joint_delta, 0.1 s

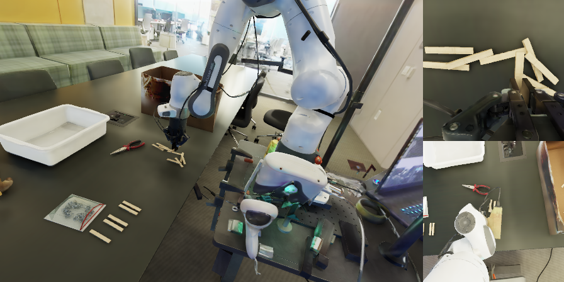R joints -22 36 9 -134 -37 171 -64, 478 -51 59, 2 -1 -100, -100 7 -2, 9. Camera 89 662 599, 25 -82 -51, -91 -38 16

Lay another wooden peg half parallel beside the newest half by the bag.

R484499516502509483485491
